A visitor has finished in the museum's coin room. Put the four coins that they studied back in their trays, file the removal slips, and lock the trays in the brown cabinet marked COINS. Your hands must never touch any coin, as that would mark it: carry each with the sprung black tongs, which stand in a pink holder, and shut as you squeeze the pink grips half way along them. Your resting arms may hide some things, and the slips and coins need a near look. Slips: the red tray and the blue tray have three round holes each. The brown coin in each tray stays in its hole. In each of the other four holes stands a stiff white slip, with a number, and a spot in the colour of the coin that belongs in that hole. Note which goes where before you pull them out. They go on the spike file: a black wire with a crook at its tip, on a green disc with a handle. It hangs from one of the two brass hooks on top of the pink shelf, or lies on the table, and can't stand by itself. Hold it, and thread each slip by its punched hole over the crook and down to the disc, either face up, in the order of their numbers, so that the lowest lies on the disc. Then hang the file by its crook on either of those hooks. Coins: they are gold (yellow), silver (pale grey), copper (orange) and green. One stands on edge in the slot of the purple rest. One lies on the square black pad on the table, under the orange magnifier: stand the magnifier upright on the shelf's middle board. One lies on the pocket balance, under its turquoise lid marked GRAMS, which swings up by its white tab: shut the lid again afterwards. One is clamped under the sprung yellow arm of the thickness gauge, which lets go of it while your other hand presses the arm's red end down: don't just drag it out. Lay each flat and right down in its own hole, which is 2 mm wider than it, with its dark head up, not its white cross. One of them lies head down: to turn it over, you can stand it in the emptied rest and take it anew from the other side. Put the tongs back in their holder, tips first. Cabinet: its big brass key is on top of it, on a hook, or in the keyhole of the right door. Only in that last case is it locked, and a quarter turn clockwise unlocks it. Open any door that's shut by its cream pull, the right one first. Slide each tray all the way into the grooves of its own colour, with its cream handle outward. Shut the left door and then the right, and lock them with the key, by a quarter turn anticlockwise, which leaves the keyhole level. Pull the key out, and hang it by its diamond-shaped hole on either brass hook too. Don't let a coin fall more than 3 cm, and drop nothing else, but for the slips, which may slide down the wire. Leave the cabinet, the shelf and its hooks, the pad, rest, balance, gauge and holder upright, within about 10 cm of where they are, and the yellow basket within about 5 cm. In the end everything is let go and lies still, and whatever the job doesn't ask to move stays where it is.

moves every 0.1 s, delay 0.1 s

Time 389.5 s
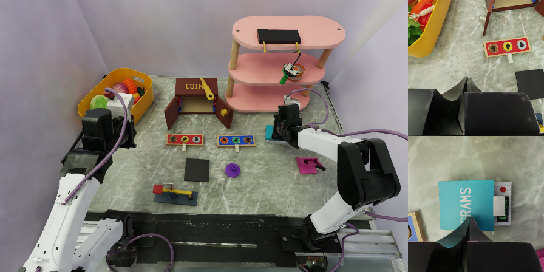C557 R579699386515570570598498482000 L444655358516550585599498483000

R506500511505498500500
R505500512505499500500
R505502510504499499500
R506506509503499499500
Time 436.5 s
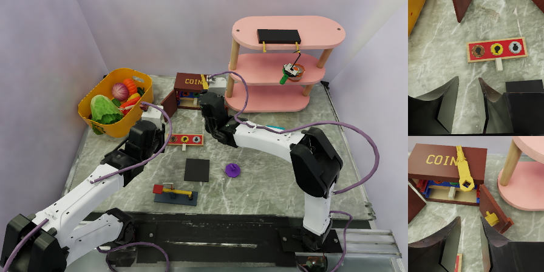C557 R511662397497524597600498503026 L463677365511550586599500487026

R531479480499493499500 L517519515505493497509
R532484478498492499500 L518517517507492497509
R538489474497491497500 L525525518507493497507
R531489480498493498500 L519523513505494498500
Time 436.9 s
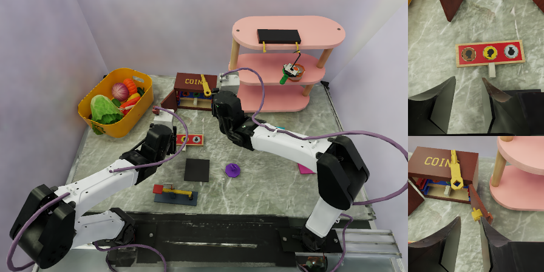C557 R519655392492523597600498509026 L470685369508549587600500491035

R531486479498493499500 L517521513505493497509
R531490477497492498500 L519517515507493496509
R538495472496491496500 L525523517507493497507
R532497477496492497500 L520519513505494498500
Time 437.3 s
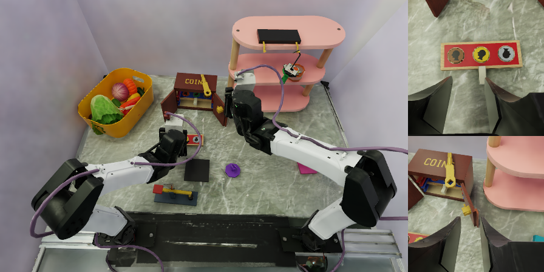C557 R528648387487522597599499514026 L476695372505548587600501494044

R532497476497492498500 L513513511506495497500
R532502474497491497500 L508505512507495495500
R537509470495489496500 L507507512507496495500
R530508475496491496500 L505509507505497497500
